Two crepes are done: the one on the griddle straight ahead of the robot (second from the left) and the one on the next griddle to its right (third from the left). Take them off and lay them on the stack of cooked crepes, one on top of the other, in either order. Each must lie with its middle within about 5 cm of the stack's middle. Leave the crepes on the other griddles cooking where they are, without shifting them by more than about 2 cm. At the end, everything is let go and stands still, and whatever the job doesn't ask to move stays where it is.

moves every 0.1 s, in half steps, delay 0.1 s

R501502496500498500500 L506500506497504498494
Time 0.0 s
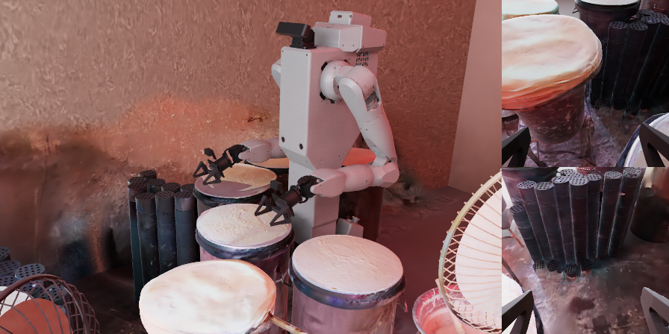C520 R441693740423538448444499583089e576677823 L508688635423536447443500583089e637678730

R499506497503496499500 L516504508492504494494
R501508491506492499500 L529506522483510489490
R503512485507488497500 L541514535477516484494
R503516478511484495500 L550518541475520481491
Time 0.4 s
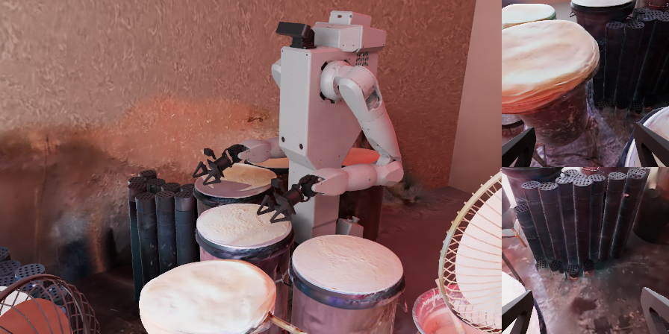C520 R441692738425539446441499581089e574678824 L511688638421534448448509585079e642676728

R503516473511482495500 L551518542473522479494
R501516469511478495500 L550514543472522481491
R501516469512478496500 L550512543472522481494
R500516471512478496500 L550514543472520481491
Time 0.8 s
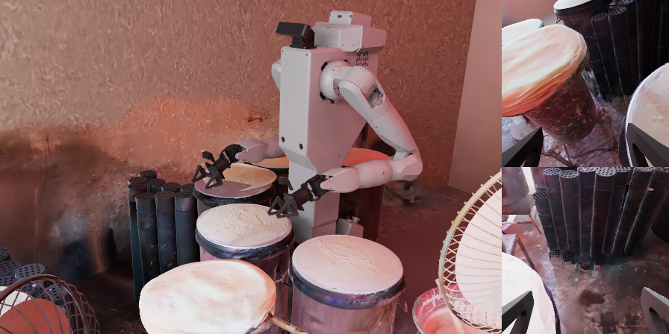C520 R443695730437546438429498570089e565679828 L520690649418534455467535588065e661666722

R501516469511478495500 L550514543472520481494
R500518471512478496500 L550514543472520481491e575438456
R499518473512478496500 L550512541470520480494e571436451
R499516473512478496500 L549510542470522480491
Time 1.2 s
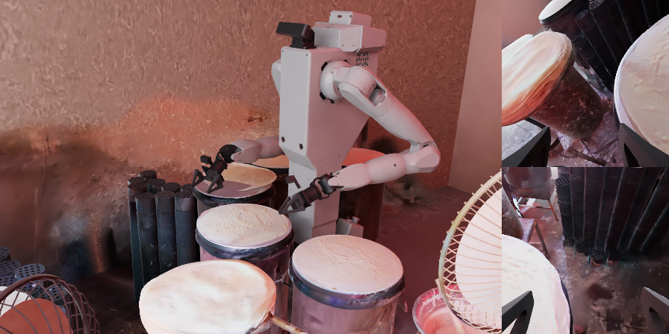C520 R445698722450552431418497557089e553681831 L529692658416536460485556582052e675655715

R496516473512480496500 L549510542472522481494
R498516470511478498500 L548512544473522482494
R498516470511478498500 L549512542472522484500
R496518473512478496500 L544514539471522490500
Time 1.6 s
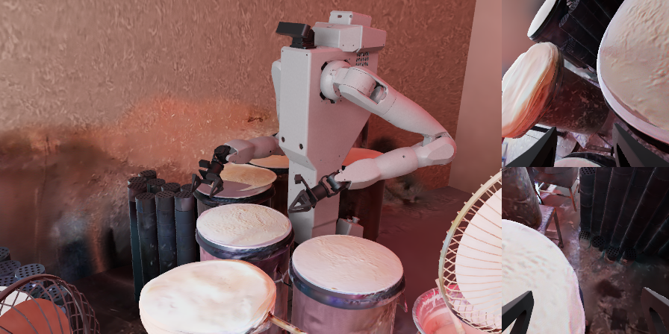C520 R446700714463558427410498543089e540681832 L537694667414539466505572569044e686643706

R493516474512480496500 L542520538470524494500e536436406
R493516474511480498500 L540526537472526498500e524432350
R495516472511480498500 L543530536467530499500e509430314
R495522475512480496500 L546530538460536502500e498432316
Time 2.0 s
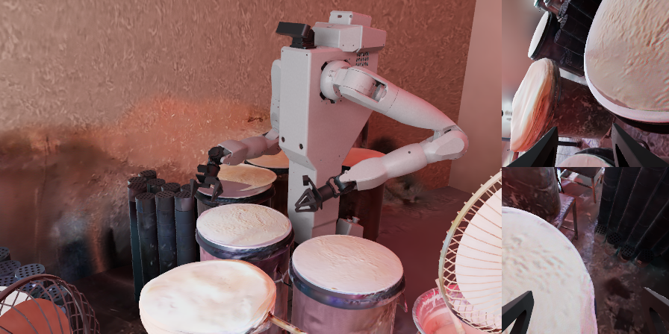C520 R448703708476562426405499530089e529681832 L542696674411536471513580559044e691635696

R491524474512480496500e420488497 L553536547456542502500e491434327
R491528474511480498500e421486495 L558538551452544504500e481438338
R491528474511478498500 L558540551451546505500e474446352
R488528478511480498500 L556538550453546505500e468454368
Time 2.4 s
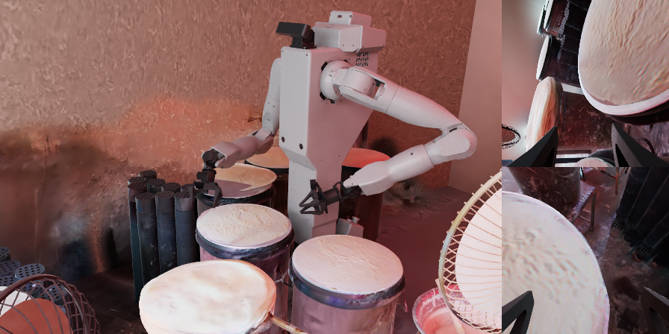C520 R449708701490568427401501515089e515679830 L548700681407530480520589542044e690628676

R487526479510484499500 L550534541456542504500e467464388
R486520488506490502500 L538526526466532504500e468474411
R490516493504494501500 L525518510476520503500e471484435
R494514498504494501500 L510508499483512503500
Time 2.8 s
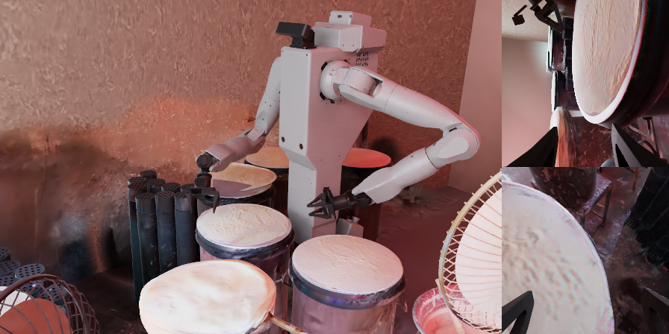C520 R449711696499571430400503504089e506677827 L557706690403525496525596516044e685622659

R496516499506494499500 L504504501486510503500
R494514501504496501500 L505506503489508502500e478498464
R490510501503498502500 L508508506489506502500e473498458
R493508503 L501502491491506503500
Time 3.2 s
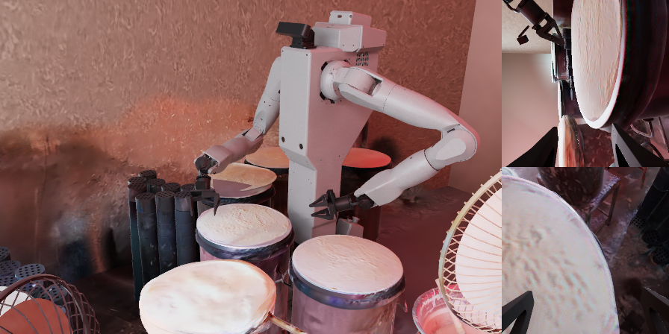C520 R450713694503572431400504500089e503677825 L559707693403525502525597507044e682621653

R495510504504498501500 L494500484491504503500
R496512502504496501500 L501502496491506503500
R493512503 L504504501492504502500e480500472
R491508506 L504504498e480500472
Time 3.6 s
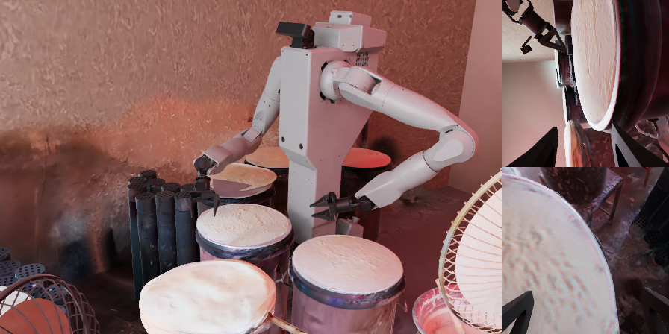C520 R450714693505573432400505498089e502677824 L560708694403523505523597501044e680621648

R493508507 L493498486
R494508508 L486494478497498505500
R494508508 L493498488
R496506507 L497500493
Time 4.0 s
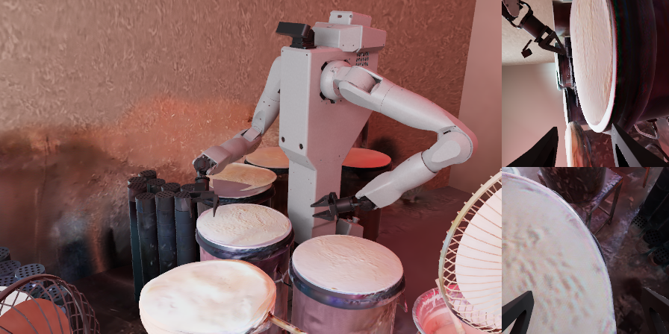C520 R449714693504573432400504498089e501676824 L560708693403523505523597500044e677621645

R498504503
hold
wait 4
R501502503 L500506500
R501506503 L500512500499500502500
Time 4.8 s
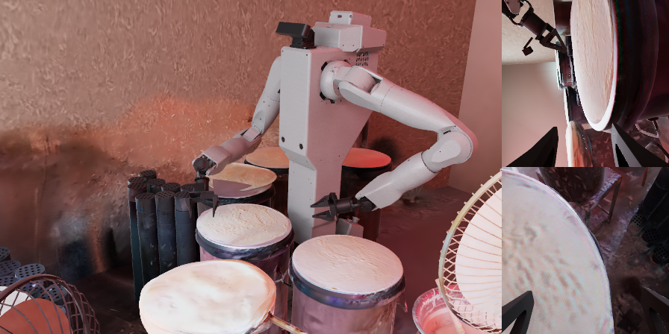C520 R449715694504574432400504498089e501676824 L560708693403523505523597499044e677621645

R501508503 L499512502
R502510504 L498512503e491512496
R502510504 L498512503501502503500e489512495
R502510504 L497510498
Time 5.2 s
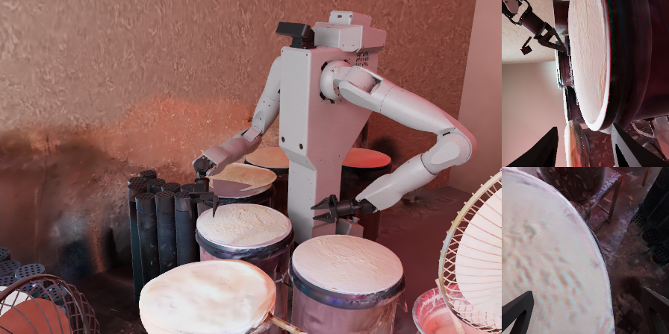C520 R449716694504573432400504498089e501676824 L560711694403522505522598500044e677623646

R501510503 L494510494498500503500
R502510501 L497512501
R500510500 L498512503
R503510499 L498510503501500503500
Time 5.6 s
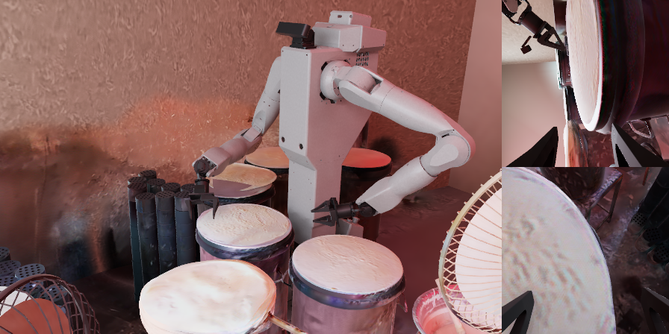C520 R449717695504574432400504498089e502676825 L560714692402521504521598499044e677625647

R501510498 L498512503
R503510499 L498512503501500503500
R503510499 L498510503
R504510498 L498512503499502504500
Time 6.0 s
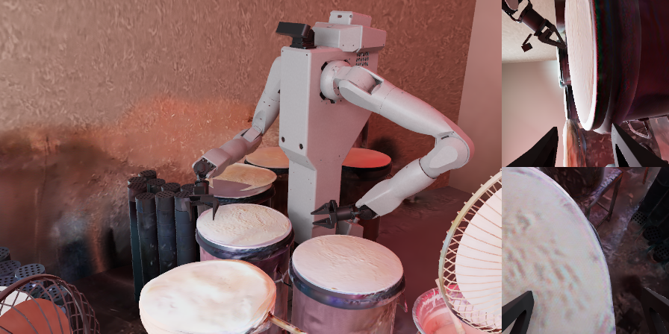C520 R448719695504574433400504498089e502676825 L560716692402520504520598500044e677627649

R502510497 L498512503
R504512498 L498512503
R500500500 L500500500
L500500500
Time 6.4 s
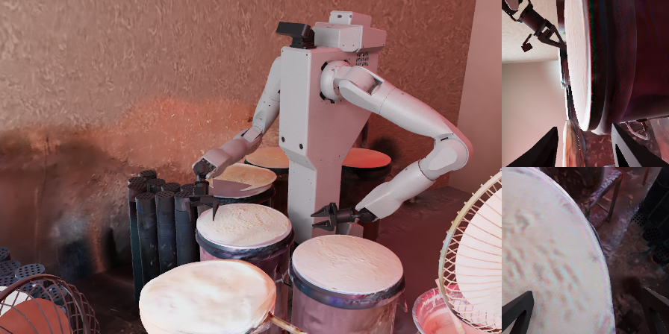C520 R448719695504573432400503498089e502676825 L560718692402518504518598499044e677629650

hold
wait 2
R510496499499500483500
R520490499501500467500
R527494499500500476500
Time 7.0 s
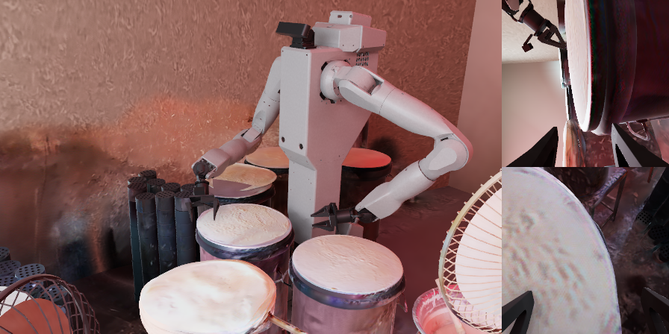C520 R452720696513573433401515497089e502677824 L560718692402518504518598499044e677629650

R522492496
R531496497
R536500497
R544502498
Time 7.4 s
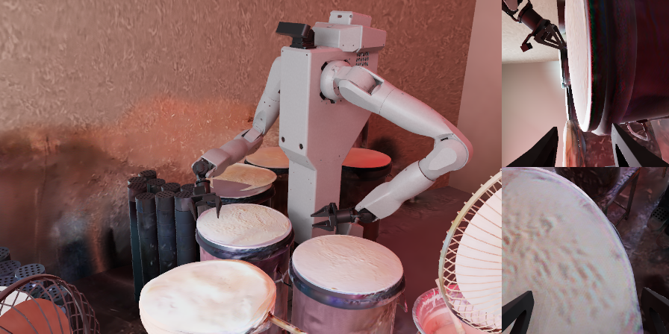C520 R454718695514572432402517498089e504677824 L560718692402518504518598499044e677629650

R554500498
R562500498
R563502499
R560500500
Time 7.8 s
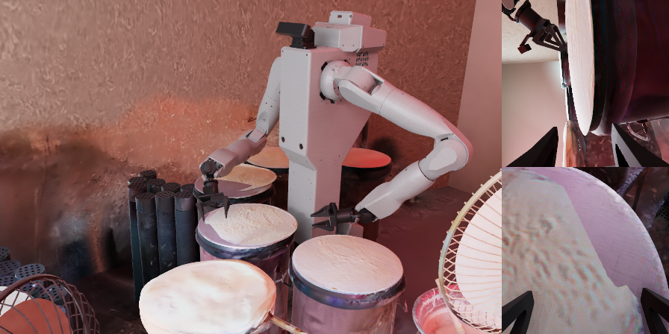C520 R463718695514572432402517498089e509678827 L560718692402518504518598499044e677629650

R559498499e523502516
R536480497e504498512
R512462501
R486428524
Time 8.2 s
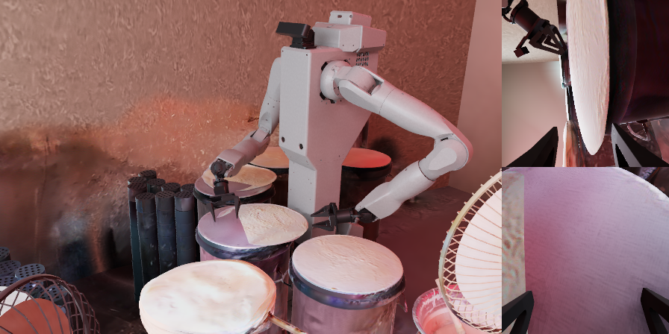C520 R474716695516572433402519497089e512678830 L560718692402518504518598499044e677629650

R470400545
R473398569
R480416580
R489436596
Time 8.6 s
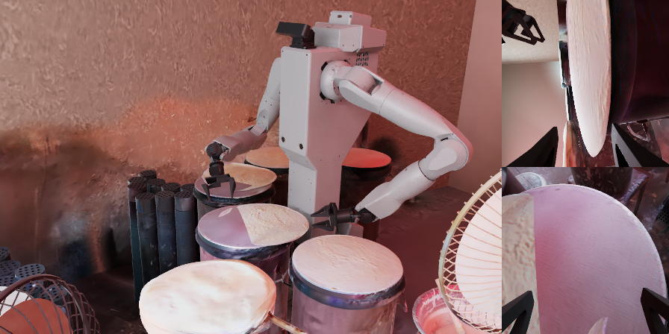C520 R466696706514571431402517498089e508673839 L560718692402518504518598499044e677629650

R489442603e482436601
R499470567e486454568
R500492529
hold
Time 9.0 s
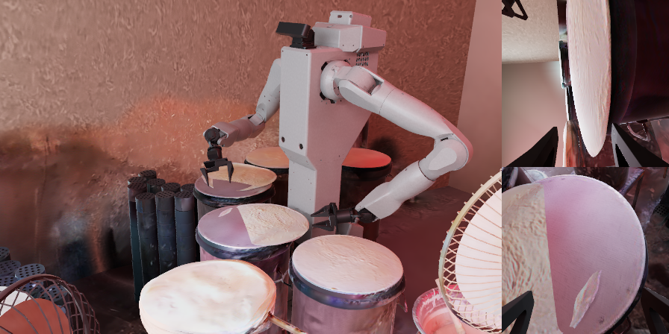C520 R465689720514573433402518498089e506665852 L560718692402518504518598499044e677629650

R505500496
hold
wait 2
L497506501
L494512501499498502500
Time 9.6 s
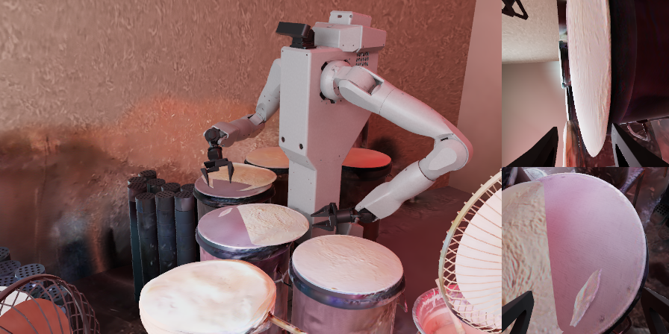C520 R465689720515572433402518498089e505665852 L560718692402518505518598499044e676630651

L485518504
L476520510502498504500
L467512514
L462504513
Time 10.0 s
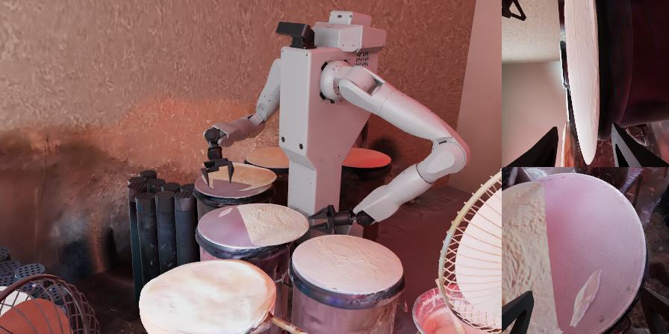C520 R465689720515572433402518498089e505665852 L557721693401517504516599499044e676633653

L468500512500500500489
L476498508500500500489
L488500504500500500463
L495498504500500500469e506504513
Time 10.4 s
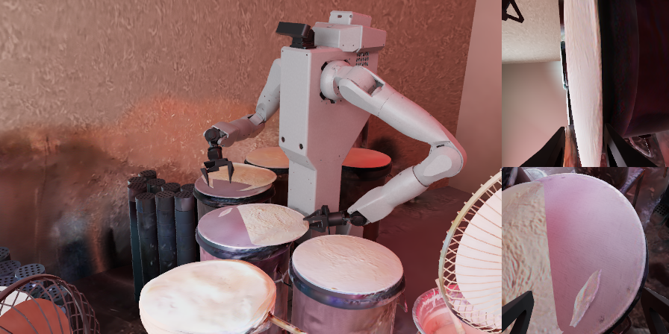C520 R465689720515572433402518498089e505665852 L552721695401516504516599499017e675637656

L499500504500500500483e507502512
L502504504
L504508501
L504508501
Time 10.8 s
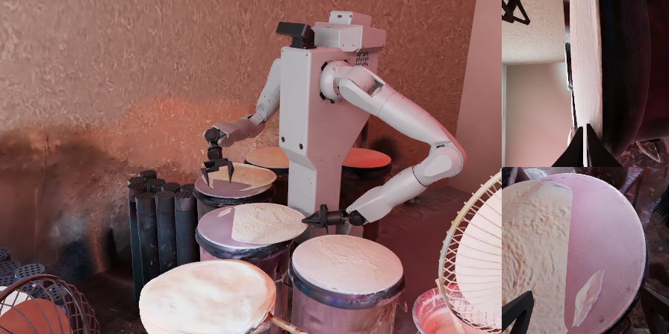C520 R465689720515572433402518498089e505665852 L551720695401513505513599498003e675638656

L504508501
L504490501501498498498
L504472501501498503498
L503440499501500510498
L501418496500500514498
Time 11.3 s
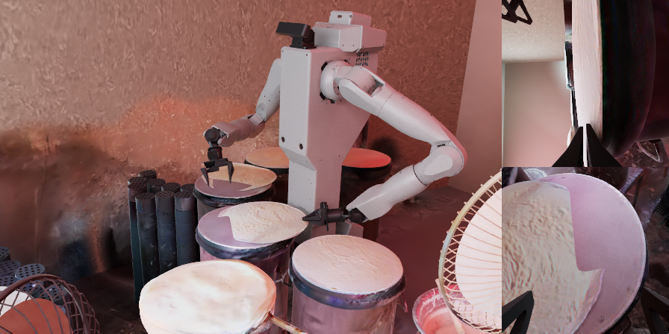C520 R465689720515572433402518498089e505665852 L552716697401513504513599500002e676635655

L499406494499500516498
L498404496499502516498
L497434498499502512499
L497468498499502509498
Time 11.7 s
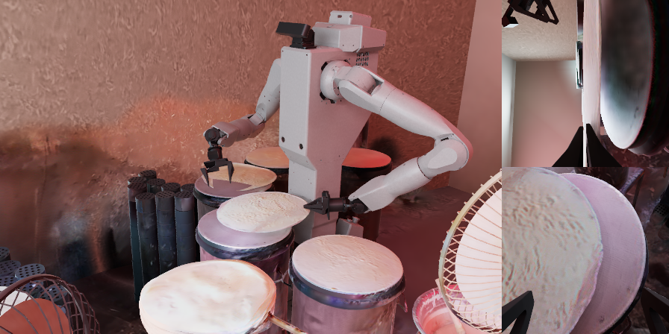C520 R465689720515572433402518498089e505665852 L552703696400508504508600500002e677629651

L496488495498500506498
L495488497498500506498
L494486498498500506499
L494484498500500507499
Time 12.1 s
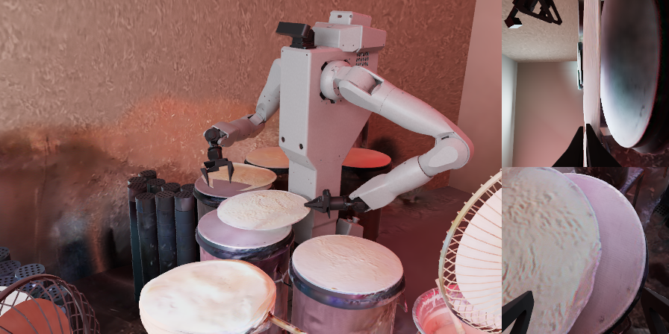C520 R465689720515572433402518498089e505665852 L553702696400508505508600500002e677627650

L495488497
L496492499
L497496501
hold
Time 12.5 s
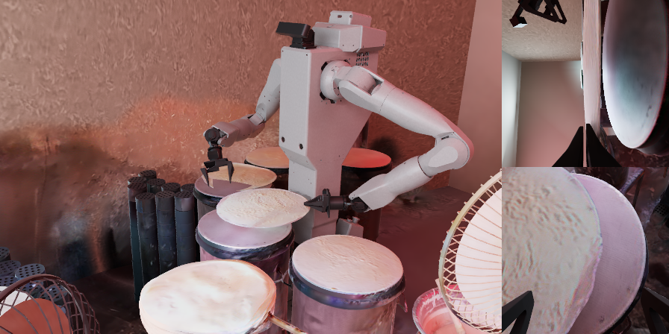C520 R465689720515572433402518498089e505665852 L552700696400505504505600500002e677628650

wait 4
R502500516502498501500 L493498486500496500499
R503500531505496503500 L483498472500492500499
R505504557509492504500 L472496452498486499499
R505504571512490503500e472430570 L465498441498482499499
R503506574512490503500e470422574 L463496437500482500499
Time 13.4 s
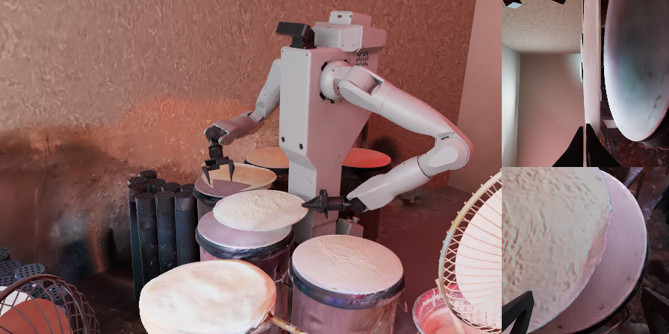C520 R466689725516574435402517495089e504660858 L548700689400505498505600501002e676629650

R504504577513488506500 L462496438499484502499
R506506581513488506500 L463496437498484499499
R511506580512488503500 L462498434498482499499
R511508556510492499500 L475500454500486500499
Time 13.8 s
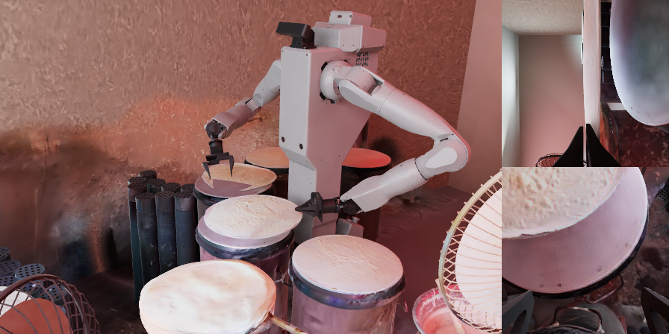C520 R466689740517579441401513489089e500646870 L541699677401505486505600501002e675631650

R511508556512492501500e478424543 L474500456500488500499
R510502564509492504500e477408549 L469502446498484499499
R511506584514488504500e478388558 L462500431498480499499e491532520
R506508569512490503500e484410542 L470496451499486502499e493526517
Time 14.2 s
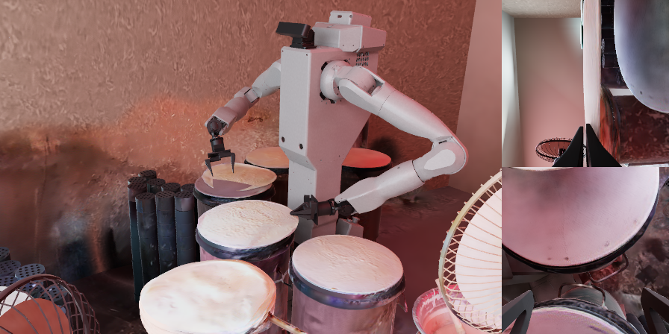C520 R467689750519582446402513485089e498634878 L535698666403505476505600501002e673635652

R515510570513490502500e488410540 L475502459500488500499
R516508576513488502500 L471508449501484498499
R516508583514488504500e518430538 L464506432501480498499
R517508572512488501500e528456531 L471498449499486502499
